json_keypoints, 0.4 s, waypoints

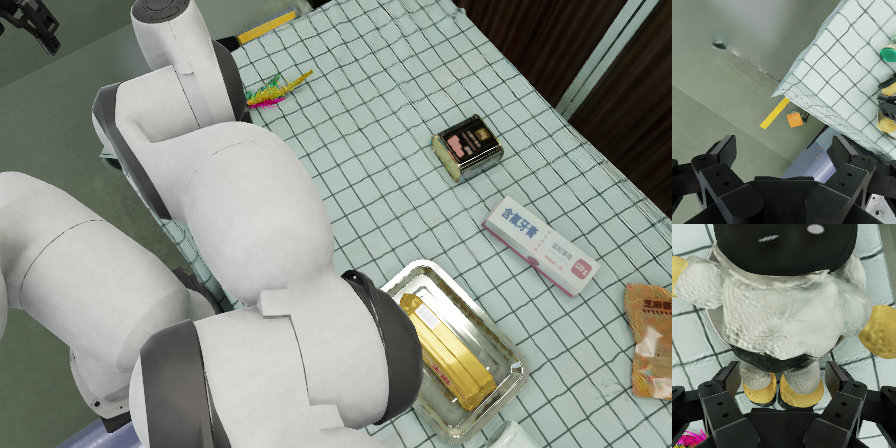R 213 490 30, 0 0 -100, -94 35 0, 73. L 43 662 239, 0 -1 -100, 61 -79 0, 85. Camera 136 -14 832, 20 31 -93, 84 -54 0
{"right": {"points": [213.7, 490.5, 149.7, 257.2, 473.8, 29.6, 169.8, 506.2, 29.7]}, "left": {"points": [43.2, 663.1, 358.6, 75.3, 621.0, 238.8, 10.8, 703.8, 238.4]}}

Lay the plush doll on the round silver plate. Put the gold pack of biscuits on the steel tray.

{"right": {"points": [214.6, 491.3, 165.4, 263.6, 472.6, 45.4, 165.2, 509.1, 45.4]}, "left": {"points": [43.2, 663.2, 358.3, 75.3, 621.1, 238.5, 10.8, 703.9, 238.1]}}
